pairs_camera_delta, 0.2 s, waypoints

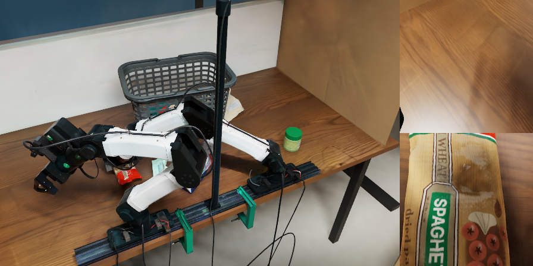R -308 98 1373, -31 18 93, 88 -31 35, 108. L -443 122 1034, -74 40 54, 24 -60 77, 109. Camera 949, 0 -79 -61

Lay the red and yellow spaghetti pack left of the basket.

R: position x=-4 y=+6 z=-5 rotation rx=-1.0 ry=-0.9 rz=+0.0 grip=+2 | L: position x=+0 y=+0 z=+0 grip=+1
